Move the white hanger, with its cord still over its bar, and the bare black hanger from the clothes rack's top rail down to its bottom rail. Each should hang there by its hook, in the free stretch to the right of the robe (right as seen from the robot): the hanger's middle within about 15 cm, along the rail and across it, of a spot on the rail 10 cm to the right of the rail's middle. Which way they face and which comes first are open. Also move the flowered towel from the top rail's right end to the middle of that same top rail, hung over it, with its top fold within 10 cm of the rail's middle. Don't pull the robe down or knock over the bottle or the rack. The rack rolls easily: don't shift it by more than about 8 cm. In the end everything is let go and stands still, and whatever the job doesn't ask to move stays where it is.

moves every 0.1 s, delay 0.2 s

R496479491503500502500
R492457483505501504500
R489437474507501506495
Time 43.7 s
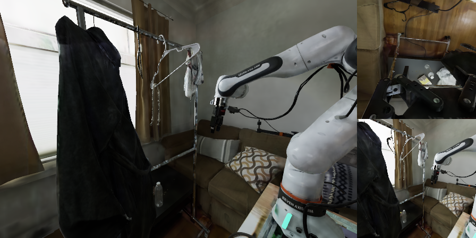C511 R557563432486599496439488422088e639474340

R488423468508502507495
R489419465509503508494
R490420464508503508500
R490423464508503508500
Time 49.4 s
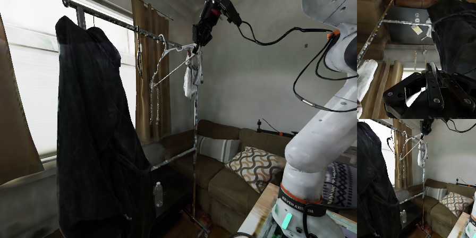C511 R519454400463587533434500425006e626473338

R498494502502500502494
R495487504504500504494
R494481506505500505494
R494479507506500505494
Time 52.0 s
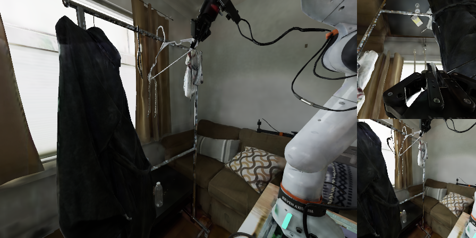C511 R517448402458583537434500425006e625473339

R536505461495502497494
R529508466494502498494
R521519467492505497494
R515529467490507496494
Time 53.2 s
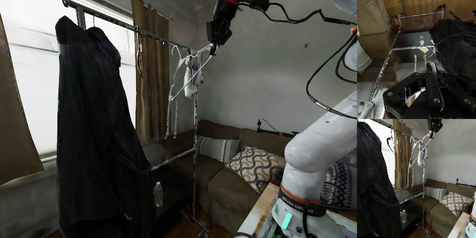C511 R534464378481594527420501441006e631476329

R500552489492508497494
R498551491493507498494
R495553495494506499494
R492553499494505501494
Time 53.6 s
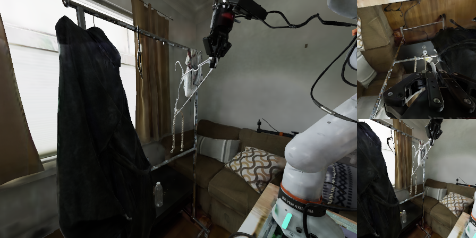C511 R534477374489597521415502448006e632477327

R491555501495505501494
R493541500496504502494
R493541501497504502494
R492543501497504503494
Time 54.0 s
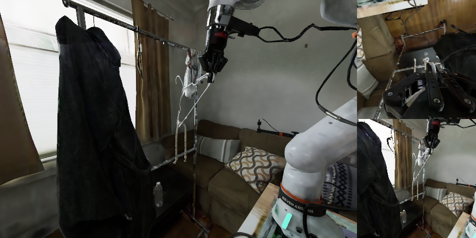C511 R532491374494599516413503452006e633478325

R490548502496504503494
R492541501497503503494
R492542502497503503494
R492544502496504503494
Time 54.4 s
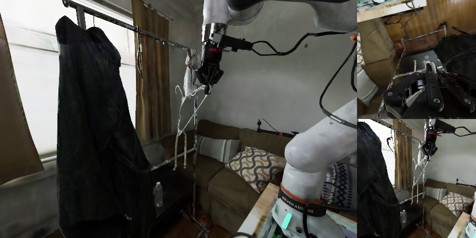C511 R529502375496599513411503454006e634478324

R491549503496504502494
R493541502497504502494
R492542502497503502494
R490544502496503503494
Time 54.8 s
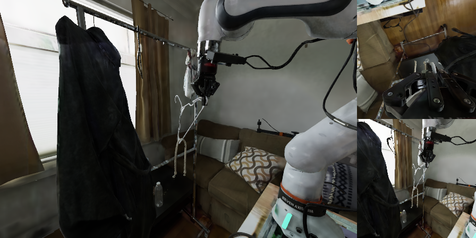C511 R527514377498599510410503456006e633478324

R489549503496504503494
R491541502496503503494
R492543502497503502494
R492544502497503502494
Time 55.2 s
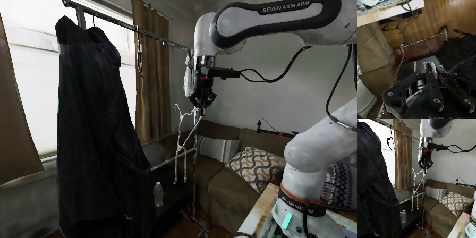C511 R525525378499600508409503458006e633478324

R491549502497503502494
R493541502497503503494
R494543502497503503494
R494545502498503503494
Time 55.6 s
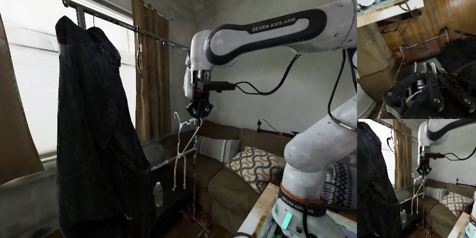C511 R523537379501600506409503459006e631478325

R494550503498503503494
R496541501498503503494
R497543502498503503494
R497544502499503503494
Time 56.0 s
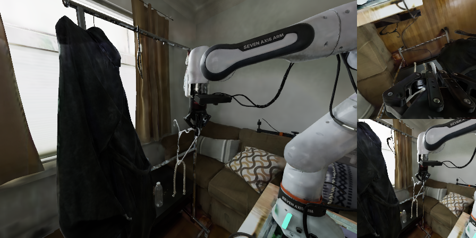C511 R521549380501600504408503460006e629477326

R497550503499502503494
R498542501499502502494
R499543502499502502494
R499545502500502503494
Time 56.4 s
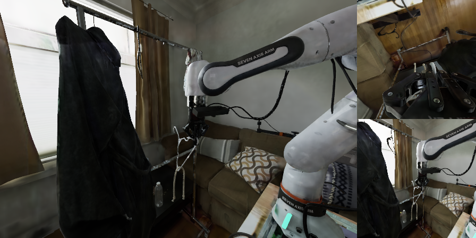C511 R520560381501600503408502461006e627476328

R499550503500502503494
R500542502500503503494
R501543502500503503494
R500545503500503503494
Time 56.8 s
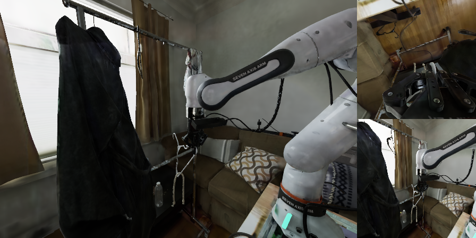C511 R519572382501600503408502460006e624475330

R500550504500502503494
R502542503
R501543506
R500544510502502502494
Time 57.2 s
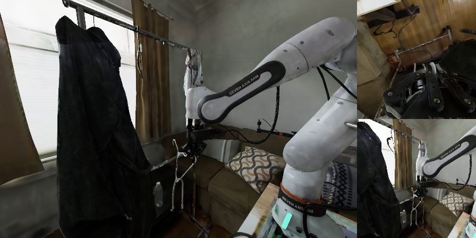C511 R519584383500600503408501461006e620474334

R500543512503502502494
R499546517504502502494
R497546521505502502494
R498537518504502502494
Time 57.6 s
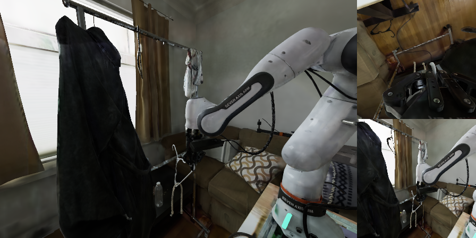C511 R517595385498600504408500461006e615473340

R496537519505501503494
R495538522506501503494
R497531517505501503494
R498536512504501503494
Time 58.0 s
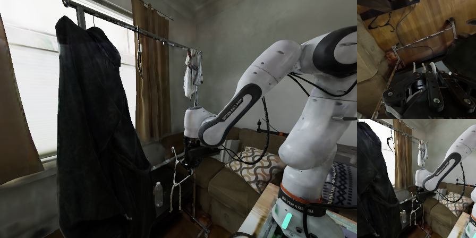C511 R515605392497599510408501462006e608473350

R497540510505501504494
R498544504507501505494
R499538497504501505494
R500543492504501505494
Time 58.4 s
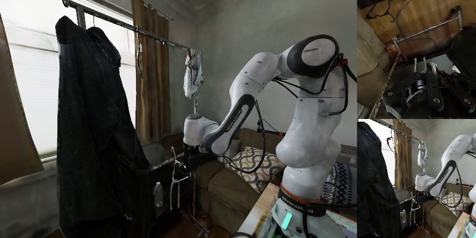C511 R514614399495598519408503462006e602474363

R500531490502501504494
R499534489504501504494
R500534488505500504494
R501535489506500504494
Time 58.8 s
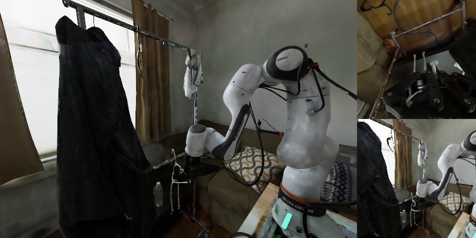C511 R514624400491596525407501462006e598478376

R502527489503500502494
R503524490503500501494
R503520492503500501494
R504519493504500501494
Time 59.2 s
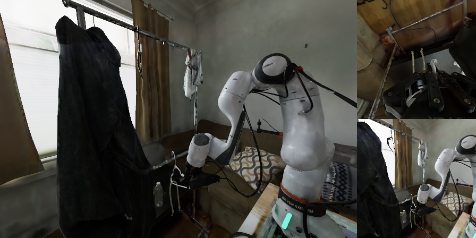C511 R513632398487594531407499463006e592482381

R506518492503500500494
R506517492503500500494
R507516492
R507515492502500500494
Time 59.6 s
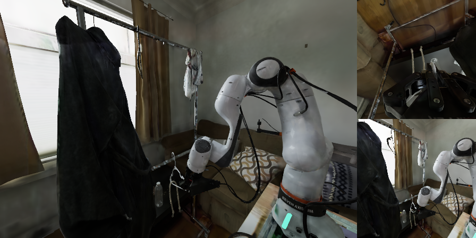C511 R512636398485593534407499463006e589484384

R507515492502499499494
R508513493
R508510492
R508507493
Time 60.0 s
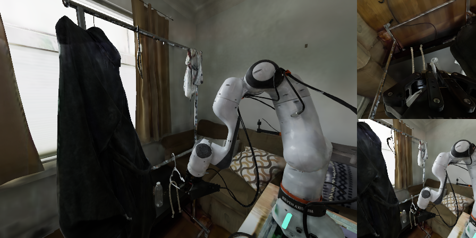C511 R512639398484592537407499463006e586486386

R508505493
R508505493
R508505493
R508504493
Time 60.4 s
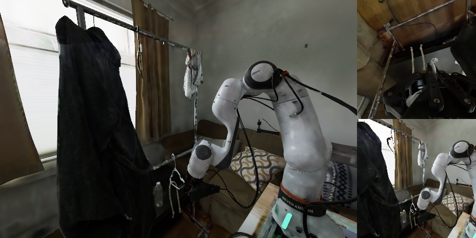C511 R512640398485592537407499463006e585487386

R507503494
R506501496
R505499498
R503498499
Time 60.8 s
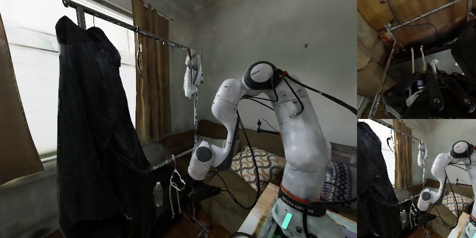C511 R513642397485592537407500462006e584487385

R501497500
R500497500
R500497500
R500497500
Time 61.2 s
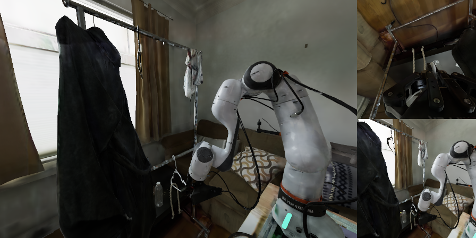C511 R514642396486592537407501462006e584487385

R500497500
R500497500
hold
hold
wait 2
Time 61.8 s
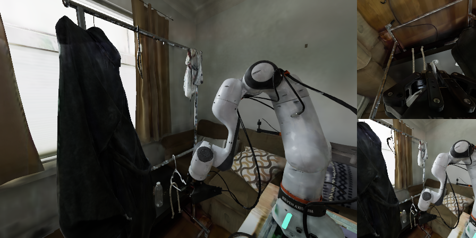C511 R514641396485592537407500462006e585487385

hold
hold
R500501500500501500534
R500501500500501500534
R500501500500500500532
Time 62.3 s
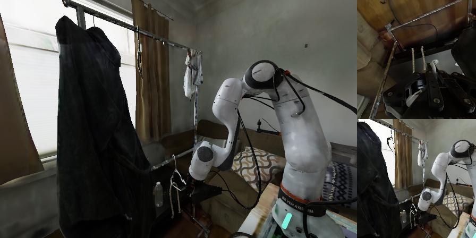C511 R514641396485592537407500462006e585487385

R500501500500500500522
R500501500500500500513
hold
hold
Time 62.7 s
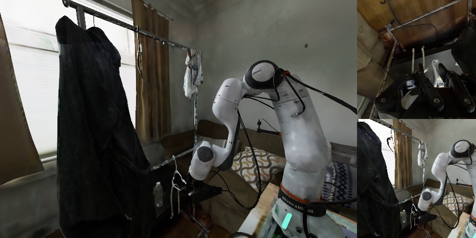C511 R514641396485592537407500463038e585487385

hold
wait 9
R504480491499500500510
R507459481499500499510
R510438473498500499517
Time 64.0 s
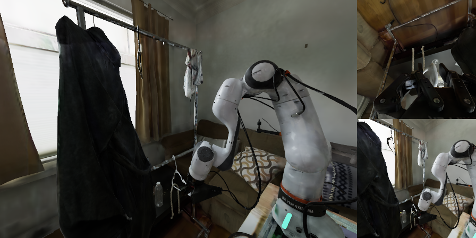C511 R514641396485592537407500463041e586486383

R513422471500499499510
R513415476503498500510
R514413480505498501500
R511413485507499502500
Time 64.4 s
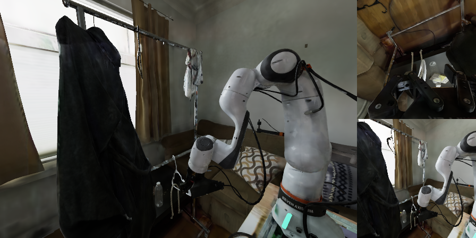C511 R514628387487594532406499465060e594479372

R507413485508499502500
R504413484509499502500
R503414484508500502500
R502416482506500501500
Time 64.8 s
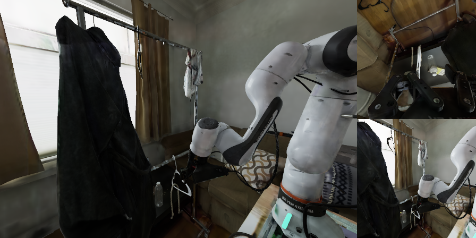C511 R515605382486593535406499466061e613473347

R500418481505500500500
R497419479504500500500
R495420478503500500500
R492422477503500500500
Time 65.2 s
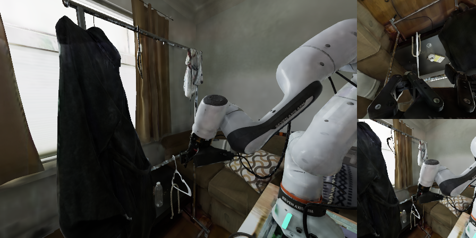C511 R514581378484589544405499468061e631474334

R490423476503500499500
R487425475503500499500
R484427473503500499500
R481429473504500499500
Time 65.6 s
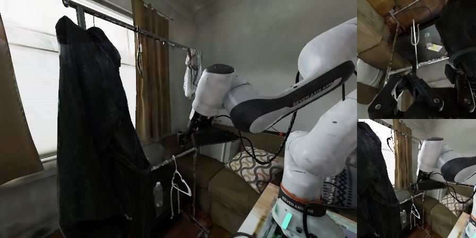C511 R512557375483585550405498470061e639477329

R478429474506500499500
R474429478508500499500
R470430480509501499500
R465432480509502499500
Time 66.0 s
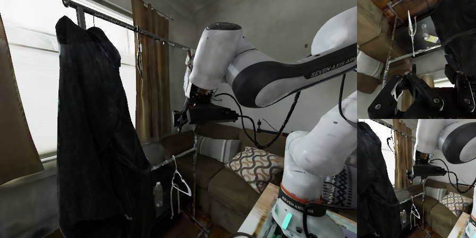C511 R507536368481581556404498471061e639478328

R461433480509502500500
R457435480509502500500
R455435481509502500500
R453435481508502501500
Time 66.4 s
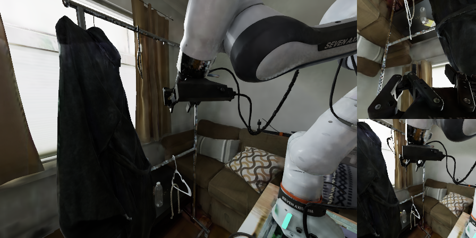C511 R499515364480571567404499472061e632477326

R454440481507502501500
R464454486
R474461490498501502500
R479467494496501502500
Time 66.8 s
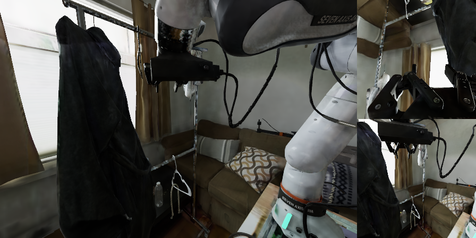C511 R488496358480557580403502474061e617475331

R483476495496500501500e476506494
R478465491501501501500e474519457
R473452485507501500500
R465440478512501499500
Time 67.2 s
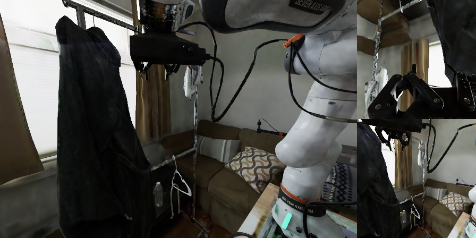C511 R481487358479556580403498476061e605476336

R459435473515500499500
R460439472515500499500
R466454475513500497500
R479472479508500496500
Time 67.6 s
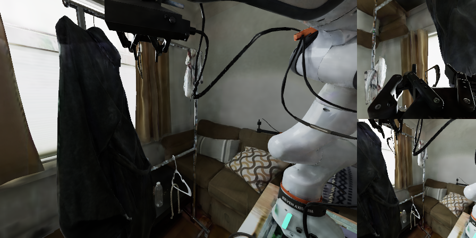C511 R472471356479548585402495478061e594484323

R489484481504498496500
R497490483501497497500e477518502
R502492484499496497500
R505492487498496497500
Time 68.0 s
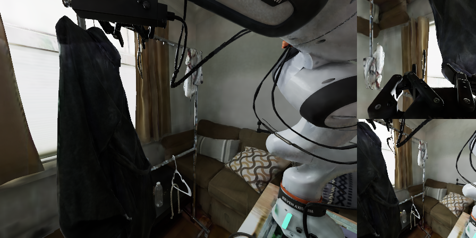C511 R464464354482539590402498481061e576496319

R505493490498497497500
R503493492499497498500
R501493494
R500495496
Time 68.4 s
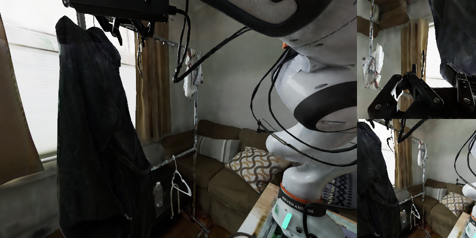C511 R465463351481541589402500479061e574497319

R500498498
hold
hold
hold
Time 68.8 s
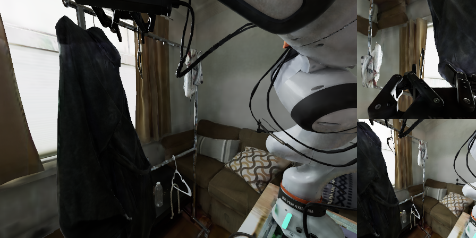C511 R465461350480541589403501477061e574498319

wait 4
R498507514495499500493
R497513527491499499493
R495516533489498498494
R493518538487497499493
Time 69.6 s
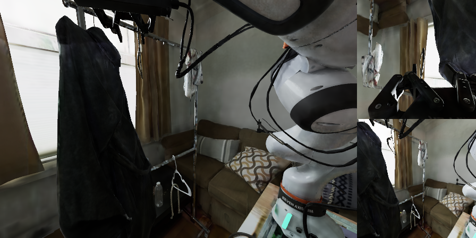C511 R465462351481541589402501478057e574497320

R492520540486496499493
R493518529488496499493
R492518524491496499494
R491518519493495499494
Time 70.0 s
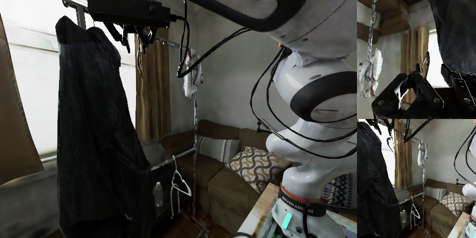C511 R464465363482550585402501479047e576494323

R490519517495495499489
R490520516496496499494
R493517509497496500494
R495512502498497500500
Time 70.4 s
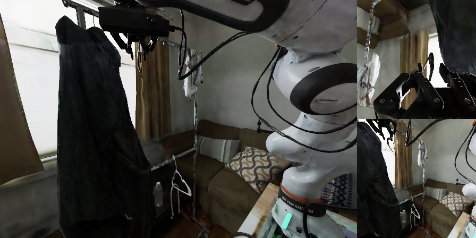C511 R463468371482554582402500478038e578491326

R497509497498497500465e510495497
R498506495499497501465
R497506495499497501465
R496507495499498500475
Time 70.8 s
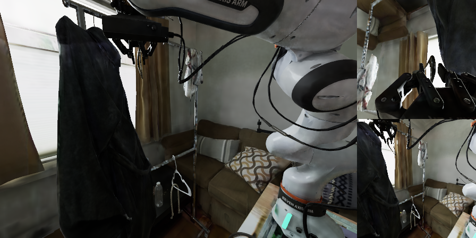C511 R462470374481555581403501477030e579490326

R497507497498498500485
R498504499498499501493
R499503499498499501494
R500502498499500500494
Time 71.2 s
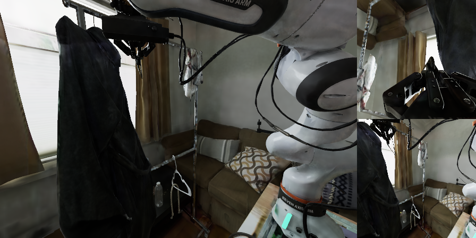C511 R461471373480555581403501475006e580489326

R501502498
R500502498
R500502499
R500502498
